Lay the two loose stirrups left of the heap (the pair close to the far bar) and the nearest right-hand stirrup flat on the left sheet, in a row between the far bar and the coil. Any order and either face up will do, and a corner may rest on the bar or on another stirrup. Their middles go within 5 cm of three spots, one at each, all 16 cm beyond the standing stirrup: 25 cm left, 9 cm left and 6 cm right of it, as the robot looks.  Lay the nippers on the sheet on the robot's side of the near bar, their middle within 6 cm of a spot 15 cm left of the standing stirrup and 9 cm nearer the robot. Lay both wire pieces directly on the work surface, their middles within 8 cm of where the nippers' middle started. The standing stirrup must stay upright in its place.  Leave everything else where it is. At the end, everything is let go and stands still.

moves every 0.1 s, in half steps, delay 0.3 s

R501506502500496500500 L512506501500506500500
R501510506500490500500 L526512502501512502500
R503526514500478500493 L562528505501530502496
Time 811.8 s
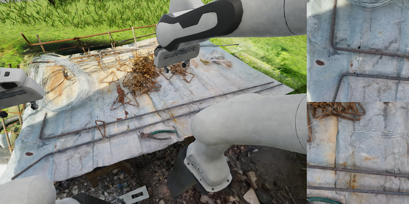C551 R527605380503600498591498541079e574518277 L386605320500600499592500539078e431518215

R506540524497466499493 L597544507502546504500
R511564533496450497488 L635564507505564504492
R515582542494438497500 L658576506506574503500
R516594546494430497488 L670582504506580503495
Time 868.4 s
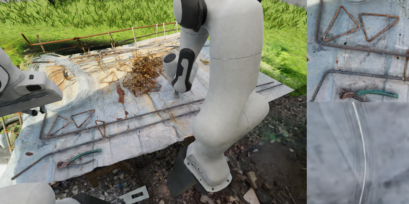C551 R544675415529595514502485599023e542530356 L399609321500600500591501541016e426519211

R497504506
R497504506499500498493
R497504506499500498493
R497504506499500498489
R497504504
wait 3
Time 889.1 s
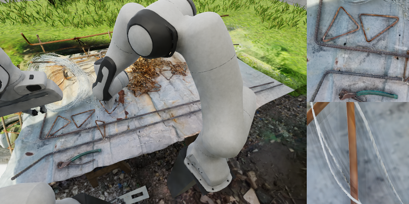C551 R443676388503600496508504600005e508541343 L399609322500600500591500541016e426519211

R497502504502504499514
R499498503502504499511
R498498501501504497511
R500498500
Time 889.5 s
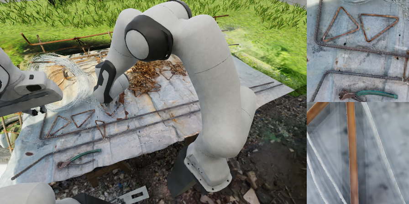C551 R442679388503600496508504600005e507544344 L399609322500600500591500541016e426519211

hold
hold
hold
hold
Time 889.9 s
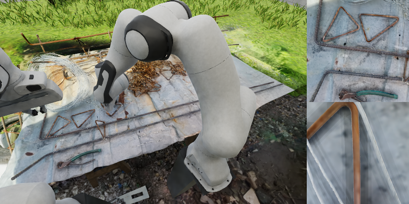C551 R442679388503600496509503600017e507544345 L399609322500600500591500541016e426519211

hold
R503486501
R501474502
R501434502
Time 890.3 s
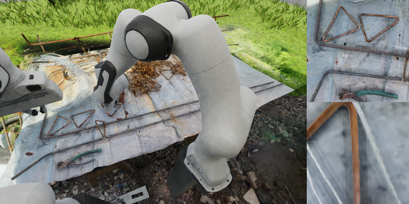C551 R442679388504600496510503599017e507544345 L399609322500600500591500541016e426519211

R504398500
R529362478501514502500
R554338457503530501500
R589342425503546501500
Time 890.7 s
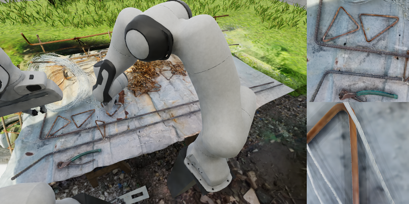C551 R441675389504600496510504599017e509541343 L399609322500600500591500541016e426519211

R617352401503558501500
R636364384503564501500
R644370380502566504500
R647372381502568504500
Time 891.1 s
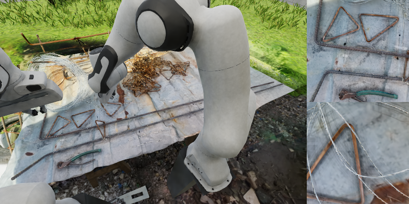C551 R445655384504600497528502596017e519529335 L399609322500600500591500541016e426519211

R647372381503568505500
R646374383503568505500
R644376384503566505500
R635388392504562507500
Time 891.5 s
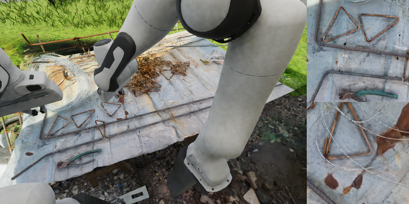C551 R459641372504600498555500584017e535517323 L399609322500600500591500541016e426519211

R624398397506556506500
R607418411504546507500
R592436426504540507500
R573458445502530508500
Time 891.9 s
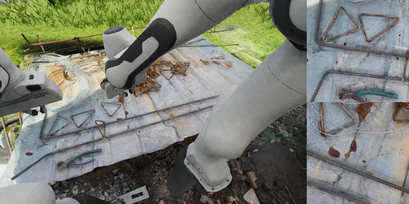C551 R477622357503600498581499558017e563511306 L399609322500600500591500541016e426519211

R555474459501522506500
R539490470498512505500
R527500479497508506500
R520506482496504505500
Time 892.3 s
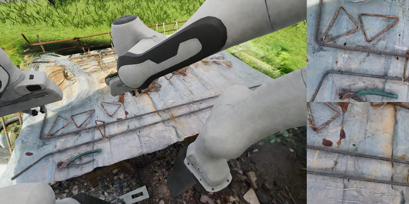C551 R486612349502600501590498544017e579514294 L399609322500600500591500541016e426519211

R517508484496502505500
R515508485496502505500
R515508485496502505500
R512506489
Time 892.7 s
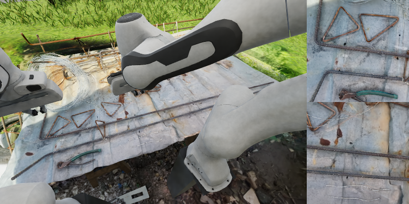C551 R488611349502600502591498542017e583515291 L399609322500600500591500541016e426519211

R510502493
R505500497
hold
hold
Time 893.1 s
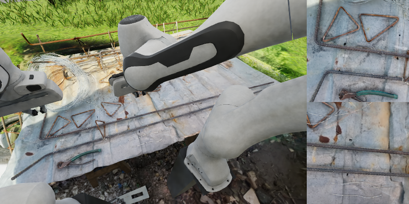C551 R489612347501600500592499540017e584516290 L399609322500600500591500541016e426519211

R496500502
R495502503
R495502503
R495502503
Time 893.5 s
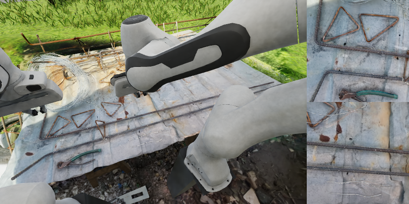C551 R490612346500600500591500541017e586517289 L399609322500600500591500541016e426519211

R496502502
R496502502
R496502502
R496502502
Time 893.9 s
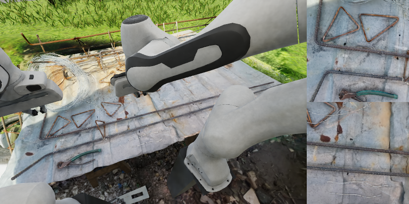C551 R490612347499600500591501541017e586517289 L399609322500600500591500541016e426519211

hold
hold
hold
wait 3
R498496501
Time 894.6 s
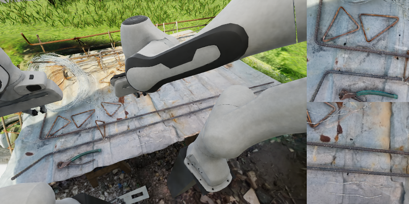C551 R490613347500600500591500541017e585516289 L399609322500600500591500541016e426519211

hold
hold
hold
hold
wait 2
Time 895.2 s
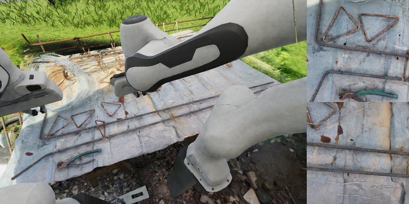C551 R489612347499600500591501541017e585516290 L399609322500600500591500541016e426519211

hold
hold
hold
hold
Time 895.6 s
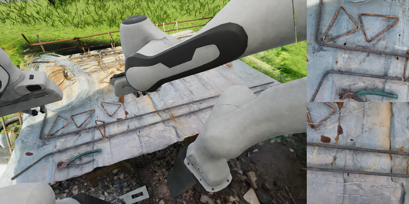C551 R489612347500600500591500541017e585516290 L399609322500600500591500541016e426519211

done
